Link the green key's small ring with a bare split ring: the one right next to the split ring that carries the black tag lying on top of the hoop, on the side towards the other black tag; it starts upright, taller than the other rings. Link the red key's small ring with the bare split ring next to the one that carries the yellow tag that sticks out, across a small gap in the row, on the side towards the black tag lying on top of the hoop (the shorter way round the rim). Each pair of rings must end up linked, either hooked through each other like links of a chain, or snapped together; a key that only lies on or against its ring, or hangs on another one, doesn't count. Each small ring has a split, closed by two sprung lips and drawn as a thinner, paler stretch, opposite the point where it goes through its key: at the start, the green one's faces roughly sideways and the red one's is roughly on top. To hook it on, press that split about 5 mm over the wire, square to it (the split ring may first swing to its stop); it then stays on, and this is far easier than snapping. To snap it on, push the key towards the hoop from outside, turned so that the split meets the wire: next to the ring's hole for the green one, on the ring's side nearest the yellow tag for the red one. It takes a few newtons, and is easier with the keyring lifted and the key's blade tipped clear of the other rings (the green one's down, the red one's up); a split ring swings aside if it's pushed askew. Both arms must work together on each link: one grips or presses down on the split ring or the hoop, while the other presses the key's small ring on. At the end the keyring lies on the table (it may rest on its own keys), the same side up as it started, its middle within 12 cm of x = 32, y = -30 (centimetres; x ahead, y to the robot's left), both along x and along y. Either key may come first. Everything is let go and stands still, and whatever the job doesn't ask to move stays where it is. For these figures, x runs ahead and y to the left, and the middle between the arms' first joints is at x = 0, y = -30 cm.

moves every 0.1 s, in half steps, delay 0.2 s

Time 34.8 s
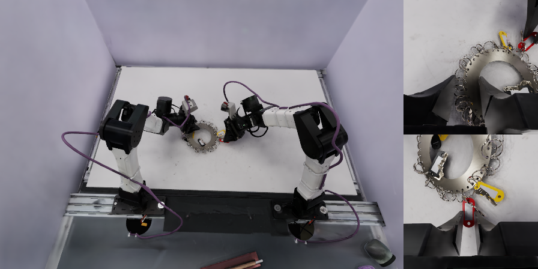C559 R519715369427568510549540577020 L490713389585539534540493409043

R500502504 L488526499496494509490
R500502504 L490526498496496509490
R502502504 L490526498496496509490
L490524498496496509490
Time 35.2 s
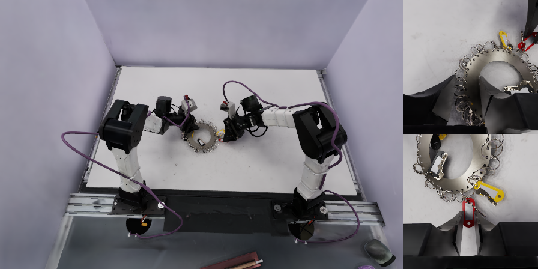C559 R518715370428568511549540578020 L490713389585540535541493409043

R501502502500500500514 L492524497496496509490
R501502502500500500513 L492524497496496509490
R501502502500500500511 L492524497496496509490
R501494497 L491524496496496506490
R499488498 L493524495496498506490
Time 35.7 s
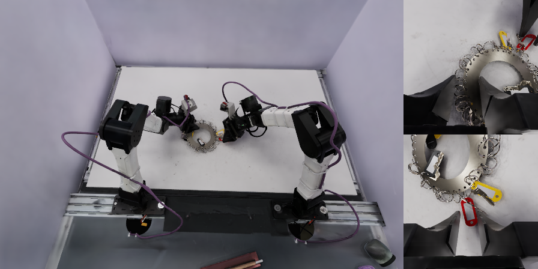C559 R518716371429569511550539577032 L490713389585540535541493409043

R499488498 L493524495496496506490
R498488496 L493522495496496506490
R499488498 L493522495496496506490
R499488498 L493524495496496506490
R498490496 L493522495496496506490
R498490496 L493524495496496506490
R498490496 L493524495495496507490
R499490498 L493524495495496507490
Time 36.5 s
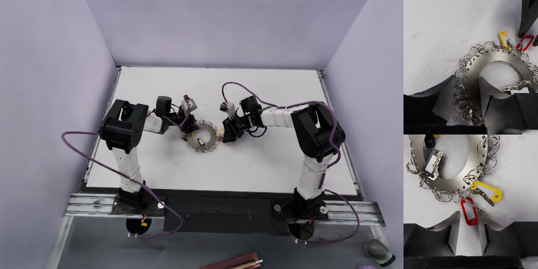C559 R518716371429569511550539577032 L490713389585540535541492409043

R499492498 L491524496495496507490
R500496500 L491522496496496506490
L491522496496496506490
L491522496496496506490
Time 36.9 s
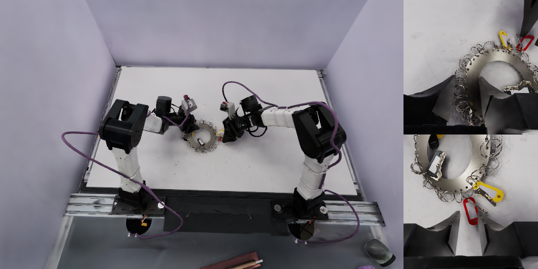C559 R518715370428569511549539578032 L490713389585540535541492409043

L491522496496496506490
R511476499 L491522496496496506490
R521450498500502500500 L491522496496496506490
R539442498499512498493 L491522496496496506490
R557446502500524496493 L493522495496496506490
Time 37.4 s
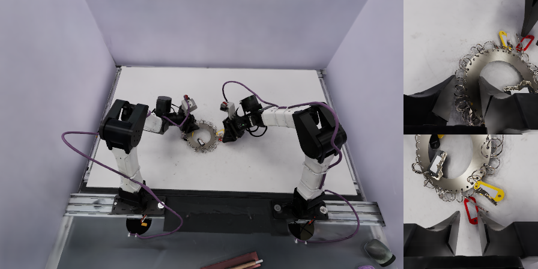C559 R518714370428569510549540578032 L490713389585540535541492409043

R576474504495538489495 L493522495496496506490
R590508496487548484500 L491522496496496506490
R602534488479556481500 L491522496496496506490
R606542488478560480500 L493524495496496506490
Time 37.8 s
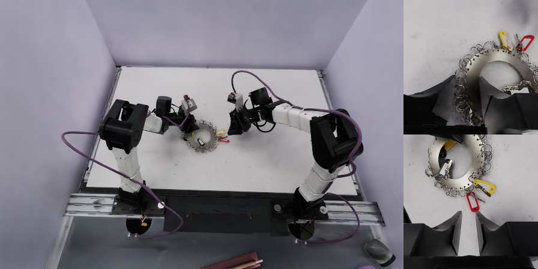C559 R524702372428567520555537575026 L490713389585540535541492409043

R607536494481562481500 L493522495496496506490
R605530498484564481500 L491522496496496506490
R605530498485564480500 L493524495496496506490
R605532495483564480500 L493522495496496506490
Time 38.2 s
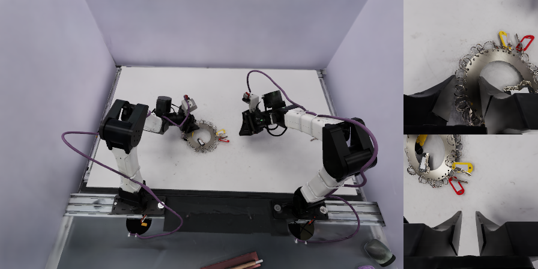C559 R538703372439572533574537557026 L490713389585540535541492409043

R607534494483564480500 L491522496496496506490
R609534493483564480500 L491524496495496507490
R610536491483566480500 L493524495496496506490
R609534489481566481500 L493522495496496506490
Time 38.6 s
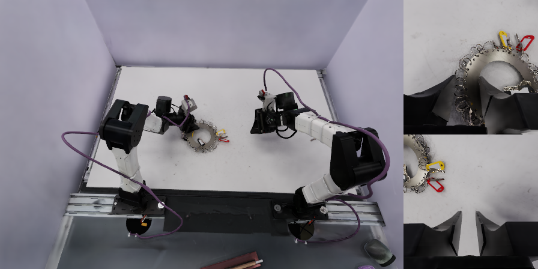C559 R551702373454576545588534533026 L490713389585540535541492409043

R608534487482566482500 L491522496496496506490
R610534486482564482500 L493524495496496506490
R609534484482564482500 L493522495496496506490
R608534483481564481500 L493522495496496506490
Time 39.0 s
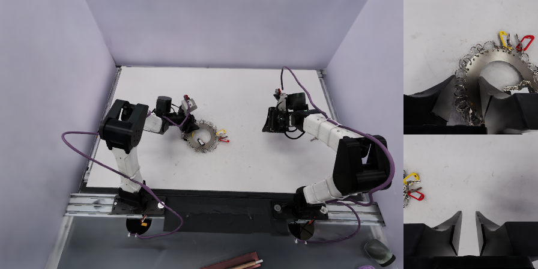C559 R565703375472580552595529506026 L490713389585540535541492409043

R608534483483564480500 L491524496495496507490
R608530483484566481500 L493524495495496507490
R610526486485566480500 L491522496496496506490
R613522487485566480500 L491522496496496506490
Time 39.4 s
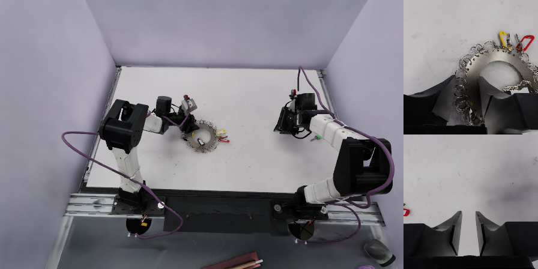C559 R578704374490584553595524480026 L490713389585540535541492409043

R612520490485566480500 L493522495496496506490
R612516494487566480500 L493522495496496506490
R610518495485566480500 L491522496496496506490
R611522493485566479500 L491522496496496506490
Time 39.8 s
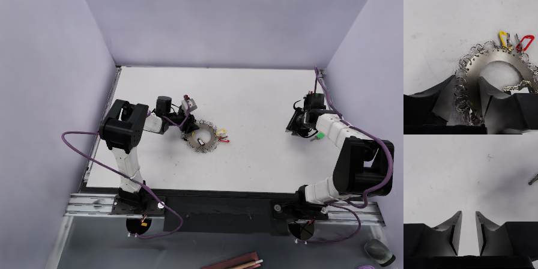C559 R592704374509586550587518454026 L490713389585540535541492409043

R611524488483566480500 L491522496496496506490
R610522486483564480500 L491522496496496506490
R585522486486550482500 L493522495496496506490
R578524485486546482500 L493522495496496506490
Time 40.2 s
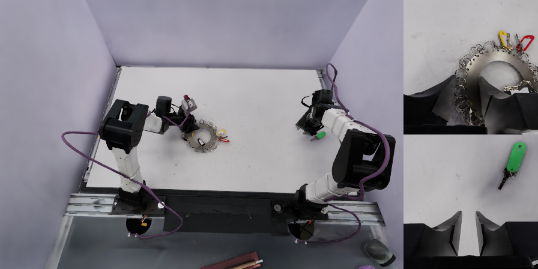C559 R606705375526587542572511432026 L490713389585540535541492409043

R568528483488542481500 L491522496496496506490
R569530485488542481500 L491522496496496506490
R559536483491534482500 L493522495496496506490
R546538485494526480500 L493522495496496506490
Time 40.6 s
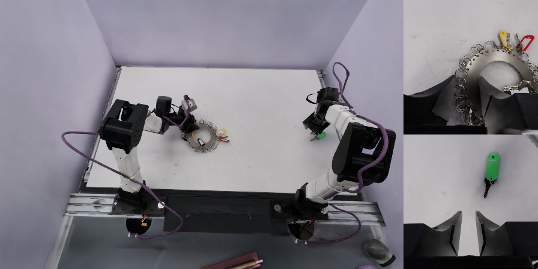C559 R614705375536587534559507420026 L490713389585540535541492409043

R537538488497520481500 L493522495496496506490
R532544488497518481500 L491522496496496506490
R527550482494516483500 L491522496496496506490
R524552481494514483500 L493522495496496506490
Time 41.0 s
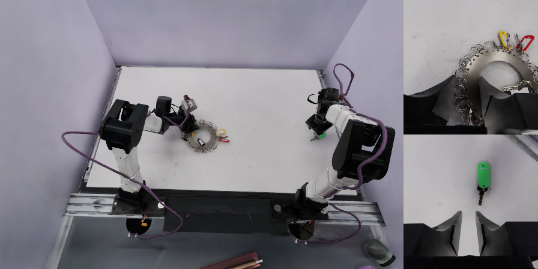C559 R619707375543585532553505415026 L490713389585540535541492409043

R524552481494514483500 L493522495496496506490
R521546480494514485500 L491522496496496506490
R519540481493512486500 L491522496496496506490
R518534482492512488500 L491522496496496506490
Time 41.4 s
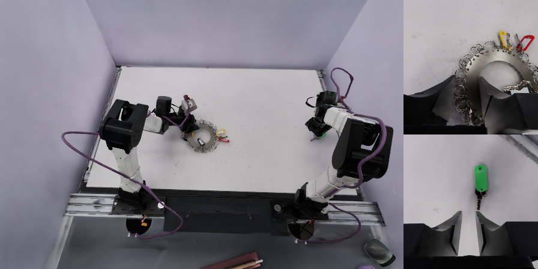C559 R620710375546583531551504414026 L490713389585540535541492409043

R515532481492510488500 L493522495496496506490
R514532479490510489500 L493522495496496506490
R514532479490510489500 L491522496496496506490
R511530478491508491500 L491522496496496506490
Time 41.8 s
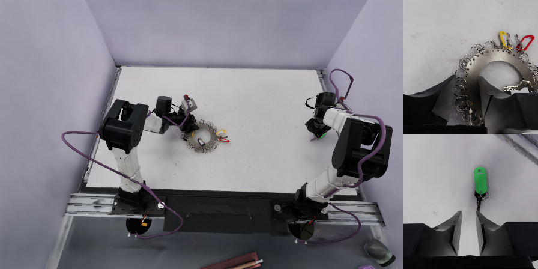C559 R621711375548582532550505413026 L490713389585540535541492409043

R511516486494506492500 L493522495496496506490
R510502493497504495500 L493522495496496506490
R507496501 L491522496496496506490
R504496503 L491522496496496506490
